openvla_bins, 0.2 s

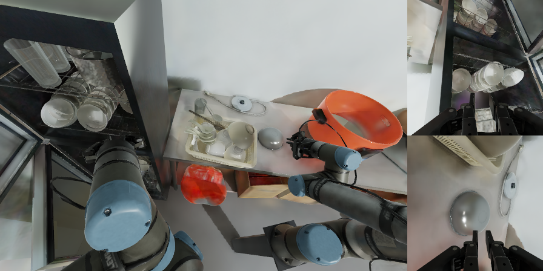R 457 29 861, -18 -19 97, -3 -98 -20, 16. L -248 9 458, -47 -30 83, -87 27 -40, 26. Camera 838, 10 -56 -82

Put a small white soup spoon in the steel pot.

128 128 128 128 128 128 46 134 134 134 116 122 150 75
